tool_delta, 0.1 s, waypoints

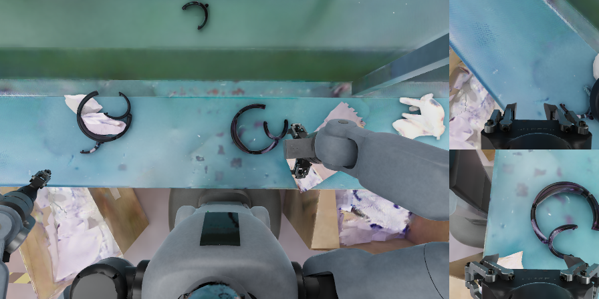R 180 935 -50, -15 98 -10, -7 9 99, 102. L -538 936 -124, -19 95 23, 68 -4 73, 45. Camera 1066, -1 100 -4, 100 1 0

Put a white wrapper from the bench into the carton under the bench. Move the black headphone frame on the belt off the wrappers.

R442476493506498470501 L502592505502491502499
